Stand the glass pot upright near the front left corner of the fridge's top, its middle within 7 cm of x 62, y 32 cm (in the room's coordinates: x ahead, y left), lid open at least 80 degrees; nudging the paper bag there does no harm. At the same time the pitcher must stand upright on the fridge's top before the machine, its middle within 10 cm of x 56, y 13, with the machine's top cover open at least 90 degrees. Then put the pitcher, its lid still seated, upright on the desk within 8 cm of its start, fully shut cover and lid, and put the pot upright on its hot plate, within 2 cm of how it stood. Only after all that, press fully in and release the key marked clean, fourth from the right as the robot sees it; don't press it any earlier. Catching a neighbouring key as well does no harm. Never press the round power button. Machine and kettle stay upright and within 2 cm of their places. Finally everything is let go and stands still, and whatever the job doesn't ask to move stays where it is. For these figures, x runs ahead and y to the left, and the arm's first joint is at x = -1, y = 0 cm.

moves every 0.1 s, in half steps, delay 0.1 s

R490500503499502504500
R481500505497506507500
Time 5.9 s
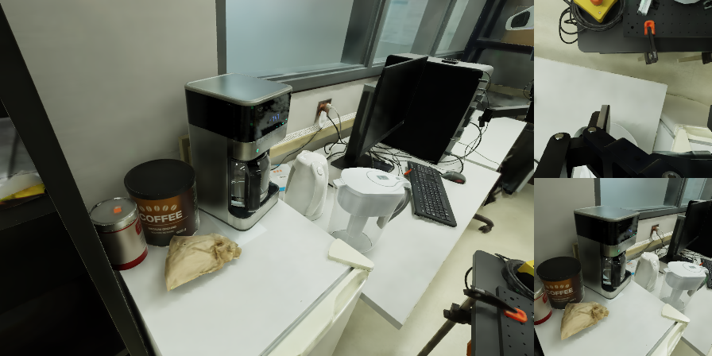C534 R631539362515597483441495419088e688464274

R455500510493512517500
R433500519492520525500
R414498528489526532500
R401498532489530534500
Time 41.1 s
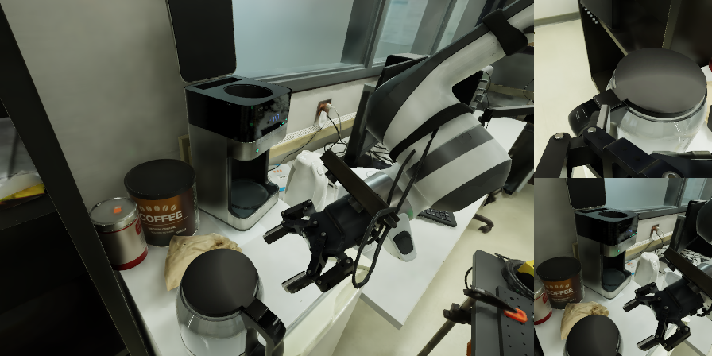C534 R508585314416548476471499596088e630467299

R475492503506518500500
R474496505506520500500
R471500502506518500500
R476500501506512500500
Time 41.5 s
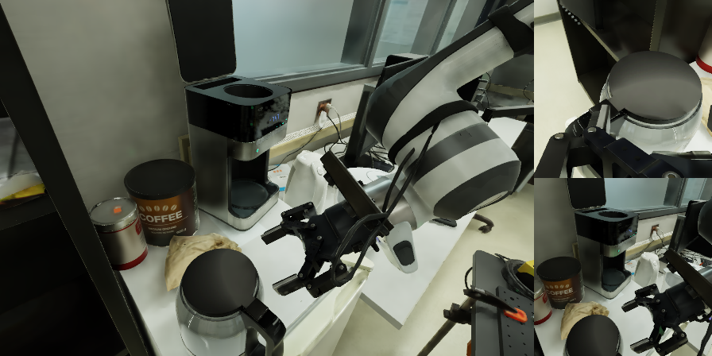C534 R506585313414549485482499598088e629467297

R475500503506510500500
R474500505506512500500
R478498506506508500500
R481496505506504502500
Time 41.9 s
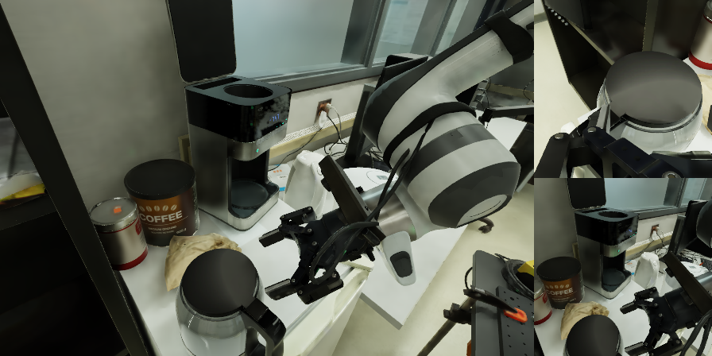C534 R504586312414550492490499599088e628468296

R484494507506500502500
R487494510506500502500
R487492510506500502500
R487492510506500502500
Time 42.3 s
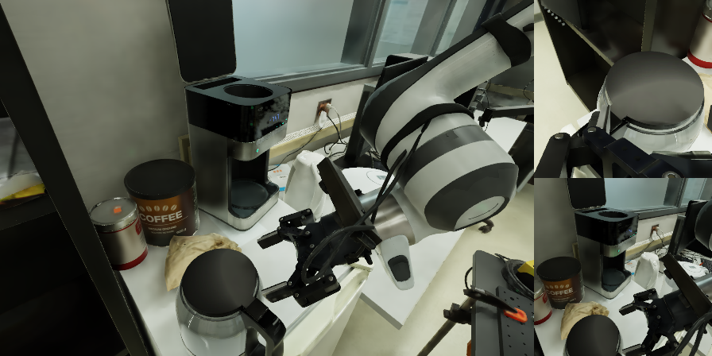C534 R503586312414551493491499600088e627469296

R490494509
R493496506
R496500505
hold
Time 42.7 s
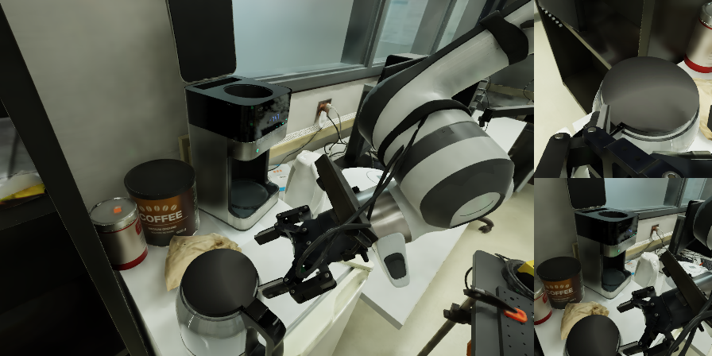C534 R502585313414550494491496599088e626469296

hold
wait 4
R497506497
R493512495
R493520497
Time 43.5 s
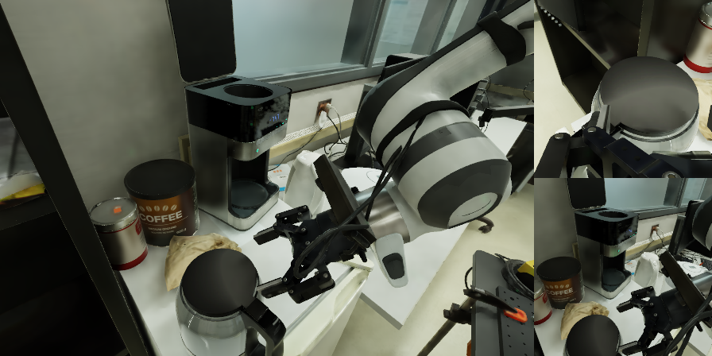C534 R502586313414550494491496599088e626469296

R493524497
R492520499
R494518500
R494516500
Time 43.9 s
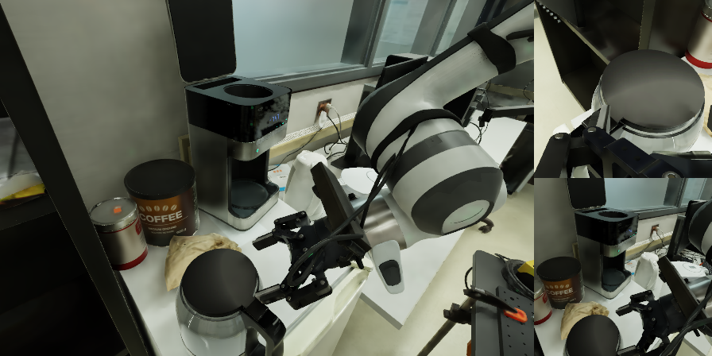C534 R501589313414551494491496600088e624470296

R494514500
R494514500
R494514500
R496514499
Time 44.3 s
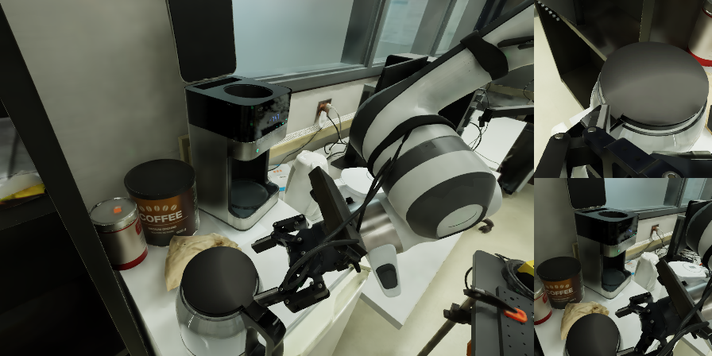C534 R501590313414551494491496600088e623471297

R496514499
R498514499
R498512499
R498512499
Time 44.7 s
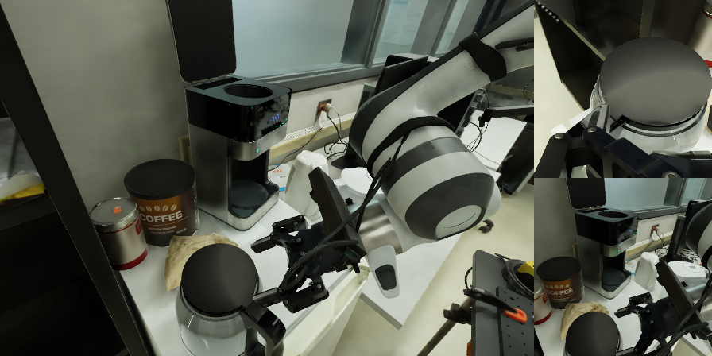C534 R501590313414551494491496600088e622471297

R498512499
R498512499
R500510500
R502508501
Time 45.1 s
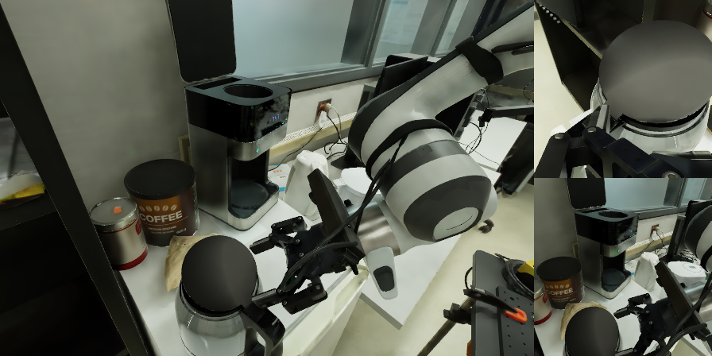C534 R500591313413550494491496599088e622471297

R502504501
R504504501
R504504501
R504504501
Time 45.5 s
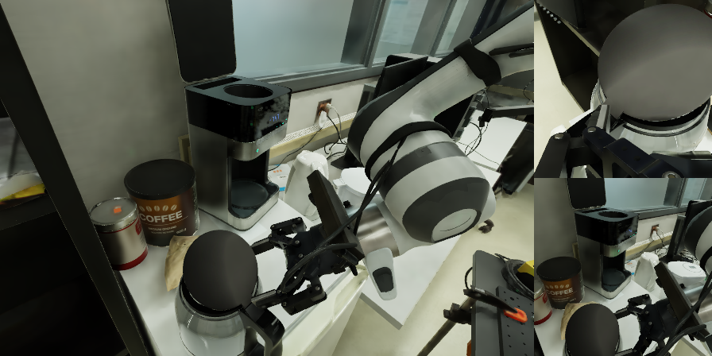C534 R500591313413549494490496599088e622472297

R504504501
R504504501
R504504501
R504504501
R504504501
R504504501
R502504501504492500500
R500502500509484499500
R496502499508472501500
R494502500504464501500
R493504497498460506500
R491506494493458506500
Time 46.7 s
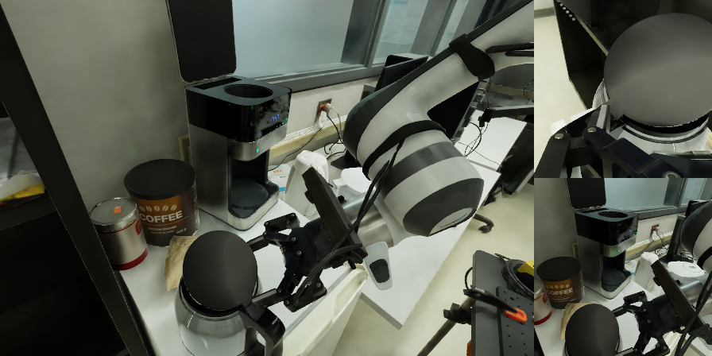C534 R499591312414548484477491597088e621472298

R499496491494470504500
R506488491494482500500
R515472484495492496500
R518458475495496496500
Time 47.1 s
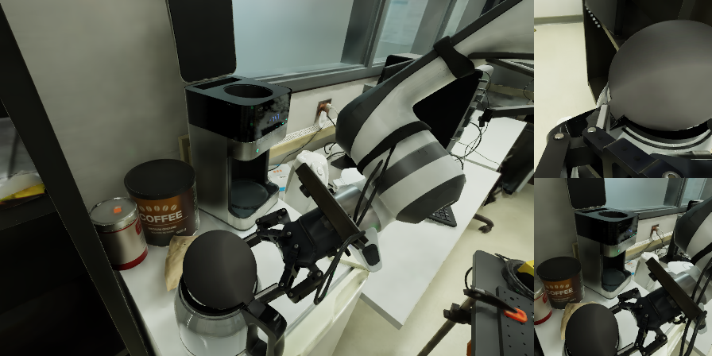C534 R498590313415545471464490593088e621473301

R528446468495498496500
R536434463495498496500
R542426459494498498500
R547422456
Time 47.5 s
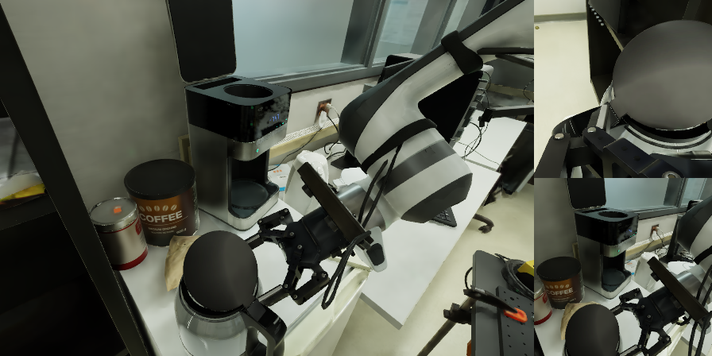C534 R500589311416546471463490592088e622472300

R549426457
R552432456
R552442456
R549448457
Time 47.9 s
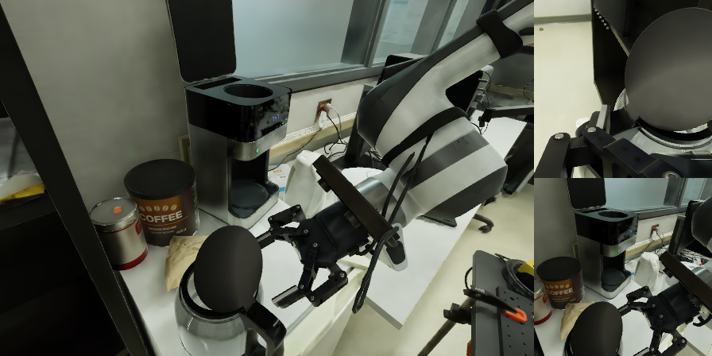C534 R504584307416546470462490592088e628468298

R548454461494502498500
R545458462494502498500
R543462467494504500500
R543464472494504500500
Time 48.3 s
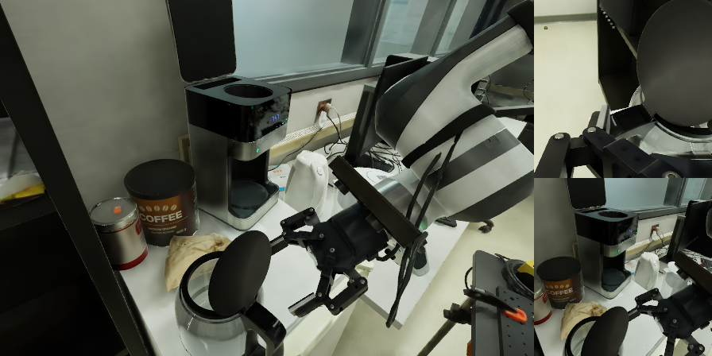C534 R509582303417546469461491592088e633466296

R542464491
R541464510
R545462533
R550460552
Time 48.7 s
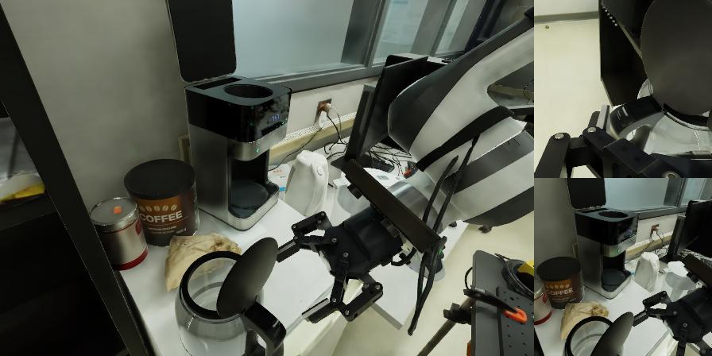C534 R514583303417547470462492592088e636464296

R559458542
R563456525494500504500
R580456505495496502500
R594454496497492503500
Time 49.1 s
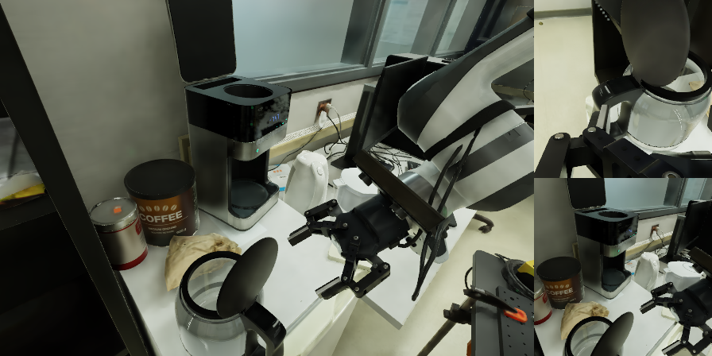C534 R521583311417548472463490592088e641463296

R595452494497492503500
R602456497501484503500
R608460499506476500500
R587464498506478500500
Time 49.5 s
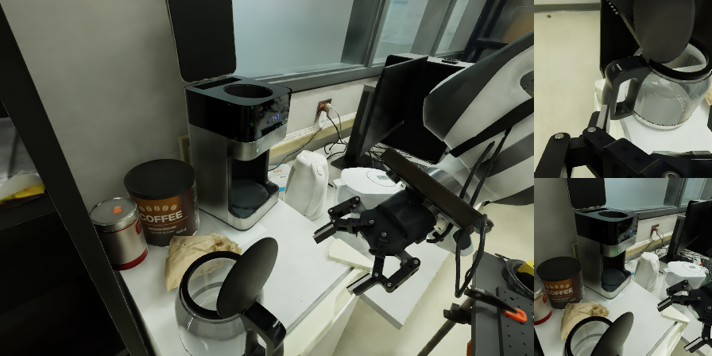C534 R532583312419549468457488590088e647461295

R588468500510474497500
R591474499514468497500
R601480501519460495500
R606482505521458495500
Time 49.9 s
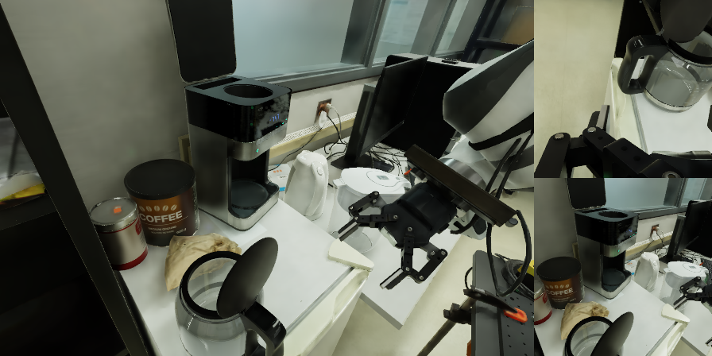C534 R544583314426554461444481580088e655460295

R607482506523456496500
R607484506525456497500
R607486506527456498500
R607488506527454496500
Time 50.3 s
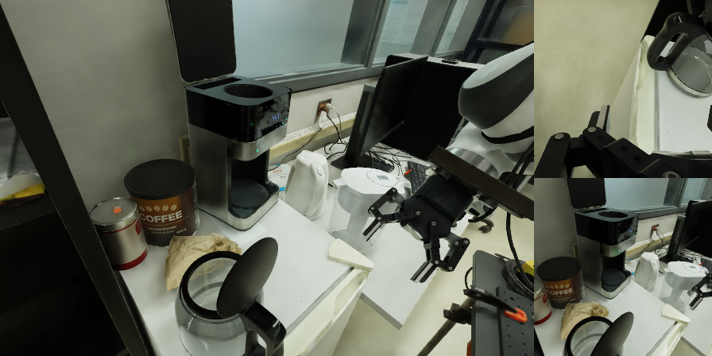C534 R558585317438563453426475563088e660459294

R607488506529454496500
R609488508529454496500
R578484505522468500500
R574484503520472499500
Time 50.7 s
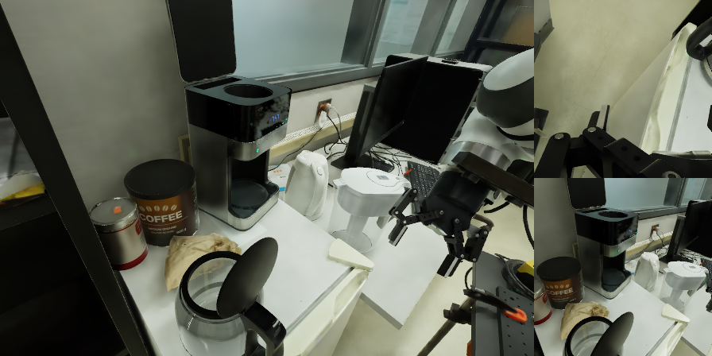C534 R572588320452572449413471540088e666459292

R568486503520472499500
R569488504520472499500
R553484502513480501500
R547484501513484501500
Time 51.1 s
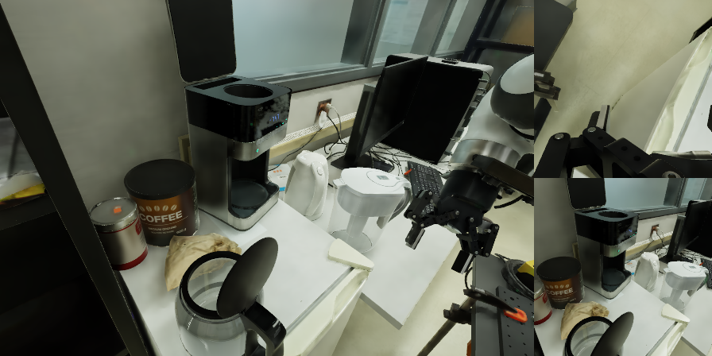C534 R581589321461577450408469523088e669459289

R542484502511484500500
R542484502511486500500
R538484502511488500500
R535484503511488500500
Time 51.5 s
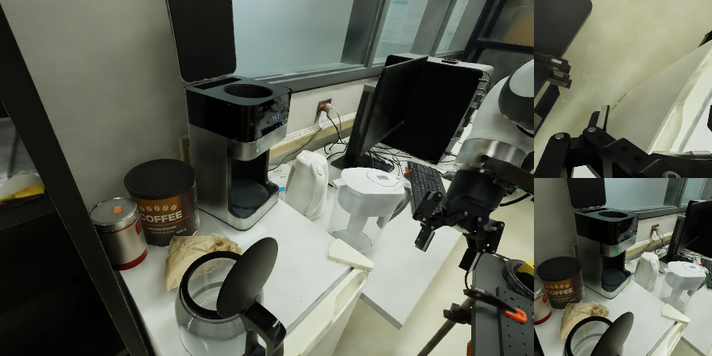C534 R586589322466580450406469516088e671459288

R533484502510490502500
R532482502510490502500
R532484502508490501500
R528482500508492501500
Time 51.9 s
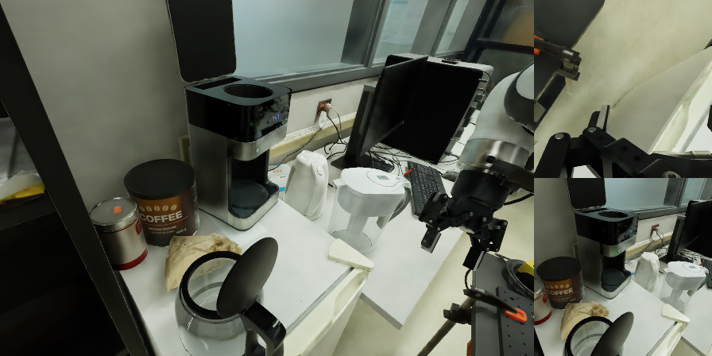C534 R589590322468581451405469509088e672459287

R522482500506496500500
R517480500
R515480500
R513480499
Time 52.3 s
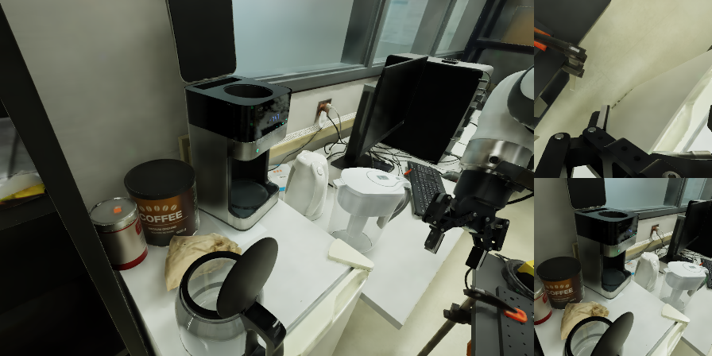C534 R590590323469582451405469507088e673459286

R513482499
R512482498
R507484498
R503488499
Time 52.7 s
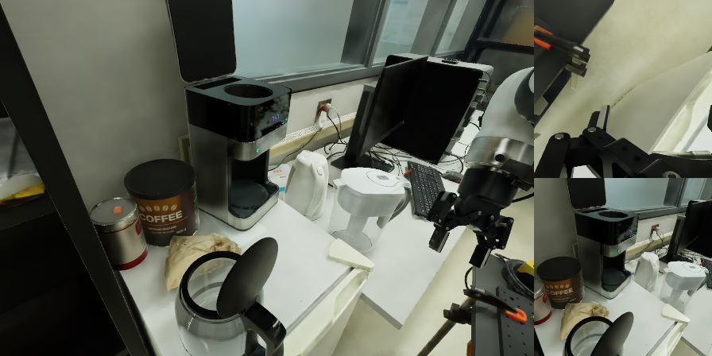C534 R591589323469582452405468506088e675460285

R498494499
hold
R498504499
R497506501
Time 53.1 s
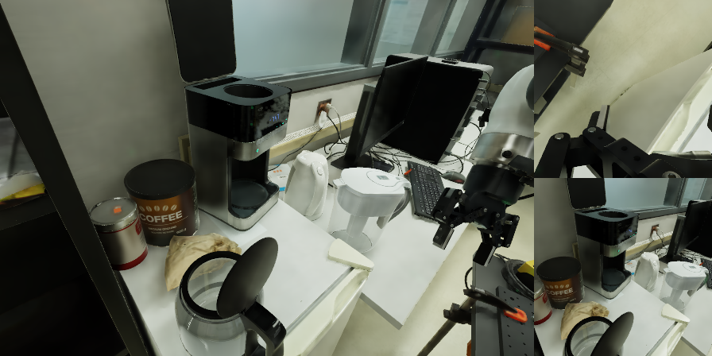C534 R592587322468582453406468507088e678460283

R497506501
R497504501
R497504503
R499504504
R499504504
R497502503
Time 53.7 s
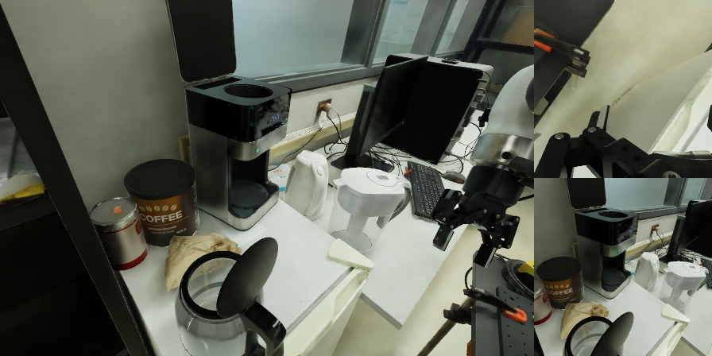C534 R592587322469582453405468507088e677460283

R496500505
R496500505
R496498505
R497500503
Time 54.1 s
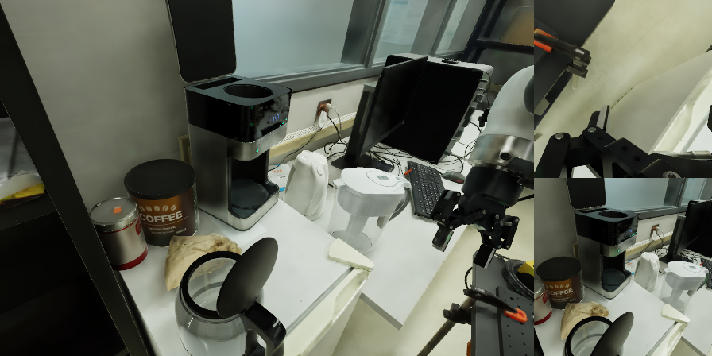C534 R592588322469583453405469507088e677460283

hold
hold
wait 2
R528506507509486499500
R555510513519472497500
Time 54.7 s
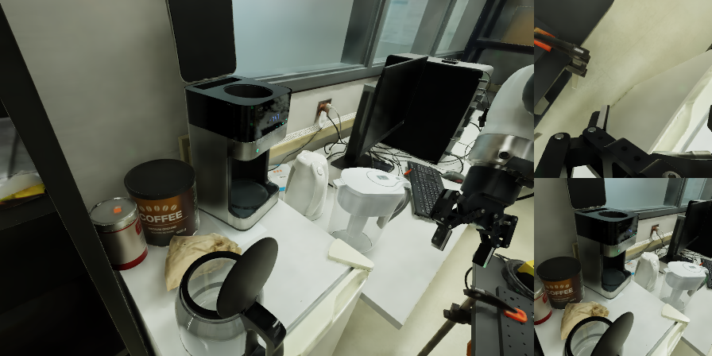C534 R592588322470583453405469507088e677460283

R569512516524460494500
R571510517524456492500
R558506510523452492500
R547502506521450489500
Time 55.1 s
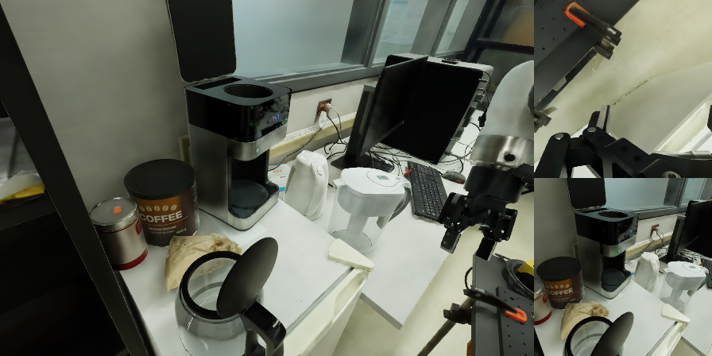C534 R600590327484590459405475483088e677460282

R537500504518448486500
R532498506518448486500
R529496509517448483500
R528498511517448483500
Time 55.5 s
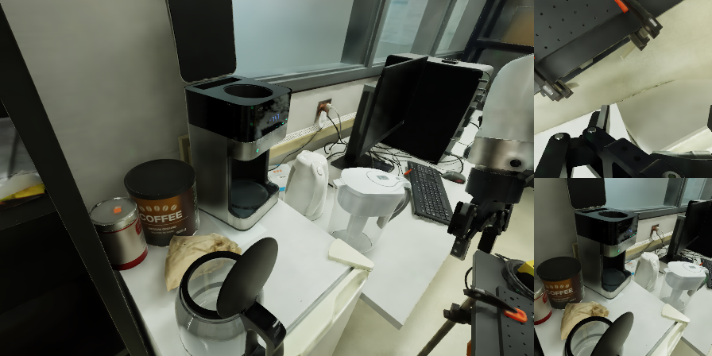C534 R604591328498594467409485461088e676460281

R526498510515448482500
R525500512516448481500
R525502512514448480500
R525502512514448480500
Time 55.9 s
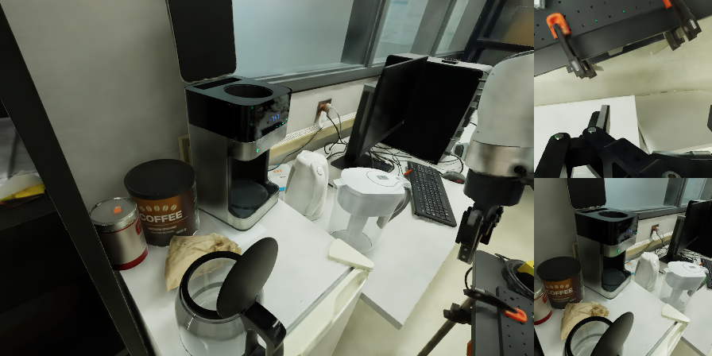C534 R607592331516597481423500437088e674460280

R523502511514448480500
R523500511515448478500
R523500511515448478500
R525500512515448478500
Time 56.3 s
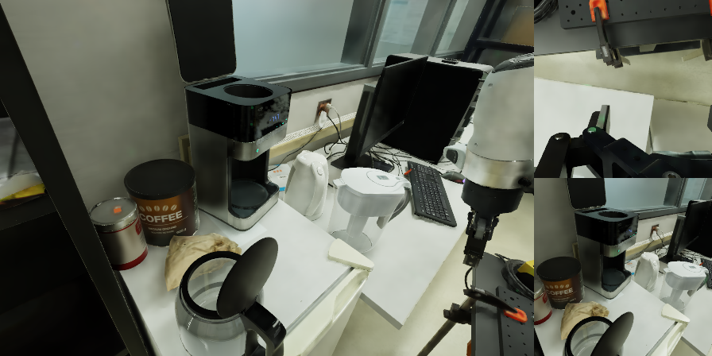C534 R609592333527596494438512422088e673460280

R525500512515448478500
R529502514515448478500
R530504512517448479500
R532504511517448479500
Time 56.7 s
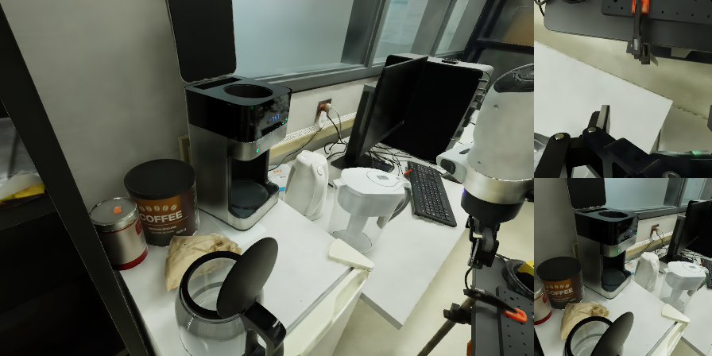C534 R611593336536593511461526411088e671460279

R530504512517448479500
R530504512516448481500
R527508519516448481495
R526510527516448481495
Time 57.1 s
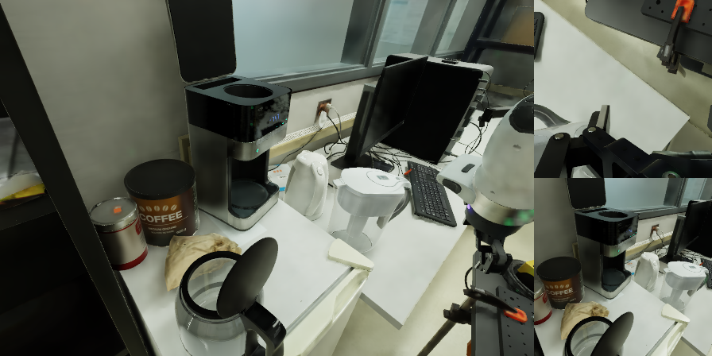C534 R614593338541586529487537408087e671460278

R526516544517448479492
R523522556516448476495
R522528569514450475492
R521534573512454475500
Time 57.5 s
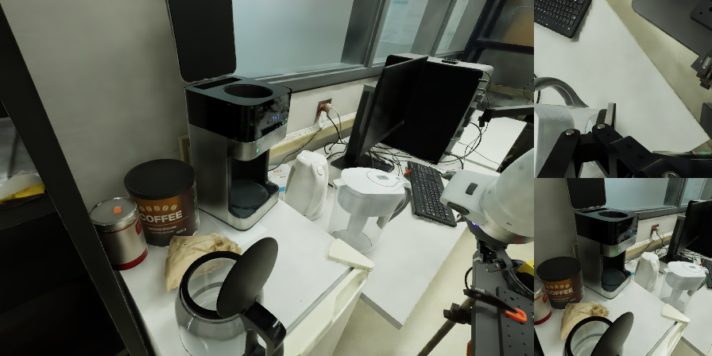C534 R616595345540578549516547413077e668460278

R518538574511456472492
R516542573511456472495
R515542572512456475492
R509542575512458475495
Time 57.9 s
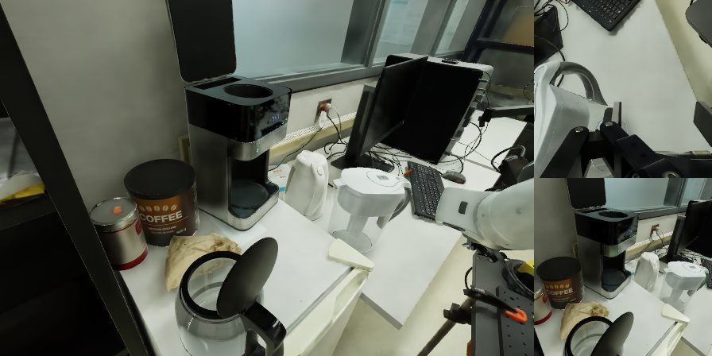C534 R619599358535566566547549427067e659459285

R507542576511458477493
R506540578512458475495
R509538581514460475492
R511538582516460476495
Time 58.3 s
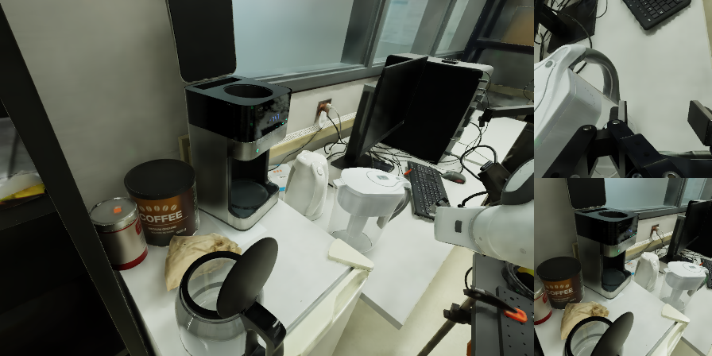C534 R619604367526559577567547442059e652460294

R510538583516460476492
R512538584517460474495
R513538582517460474485
R513538582517460474489
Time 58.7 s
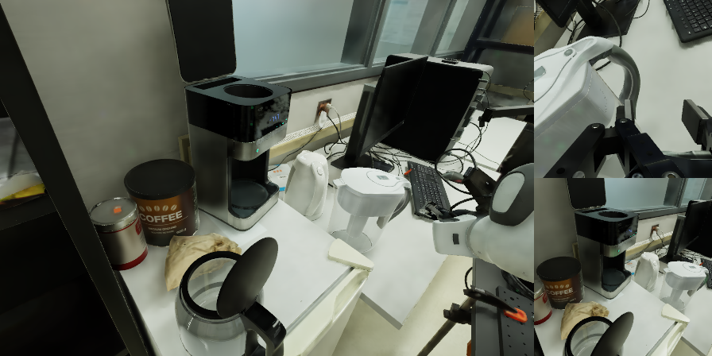C534 R620609380512548587585540466046e645464309

R514538581514460475492
R514536574513464477500
R515528562512472481500
R514522553511476483500
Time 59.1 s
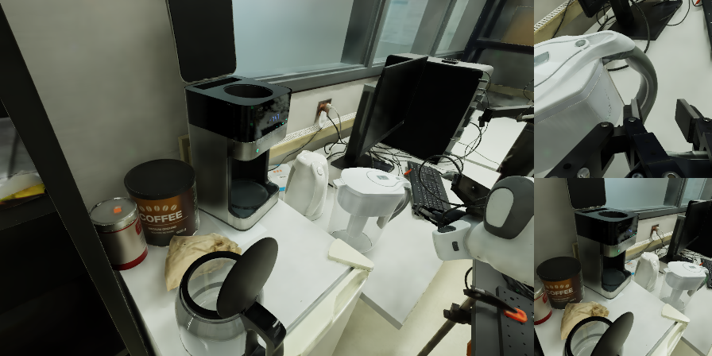C534 R620613390500541591593533485038e642468319

R511516543508480484500
R511512539508482484500
R512508535508484486500
R514506531508486486500
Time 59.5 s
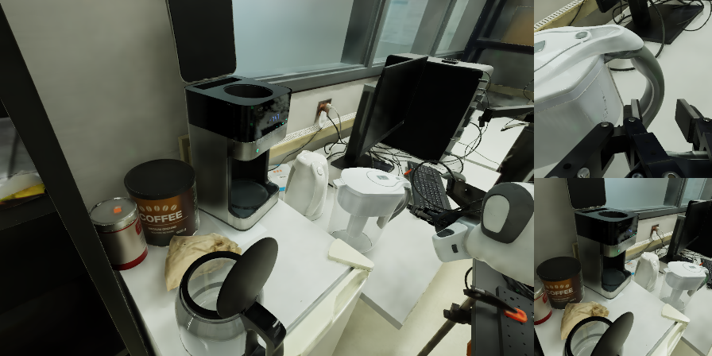C534 R620616395492538592596528497038e641472326

R514502525506490490500
R515502523506492490500e490508509
R514500525506492490500e488508508
R512500524507490488500
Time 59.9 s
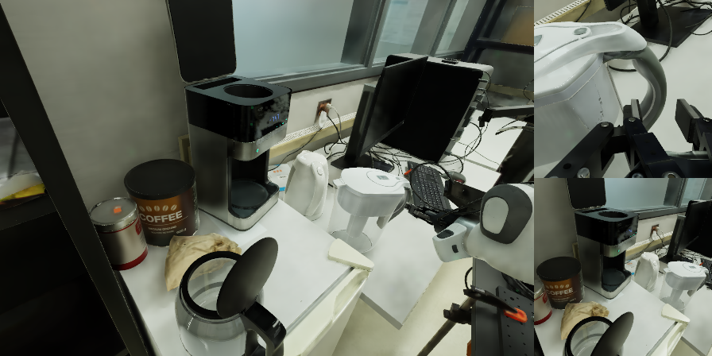C534 R621618398488537592597525502038e640474329

R508498518506492490500
R506496511506494491500
R506496507505496493500
R507494505504498495500
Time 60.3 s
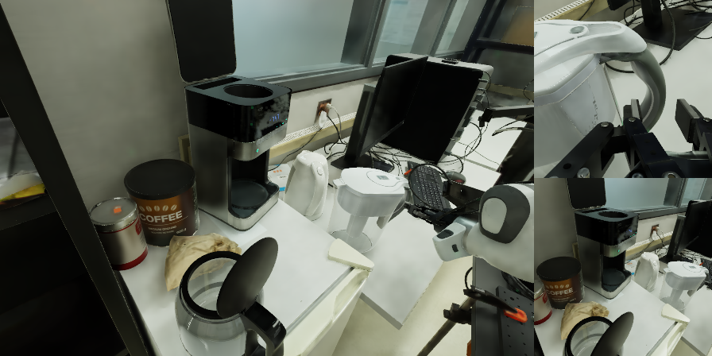C534 R621619400486536592597523506038e639475330

R507492505504498495500
R509492506504498495500
R507492505
R506494502
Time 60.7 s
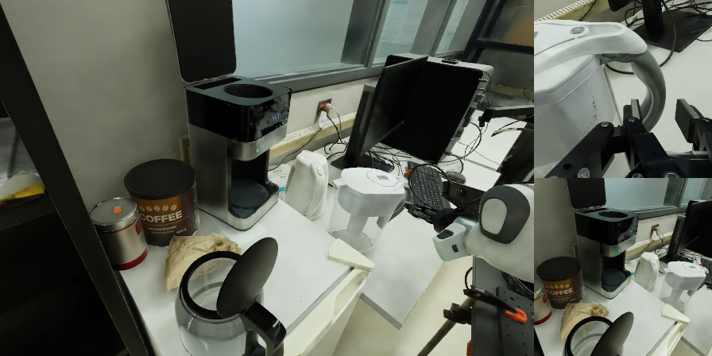C534 R622618401486536592597522507038e639475330

R503496499
R501496498
R501498496
R501498496
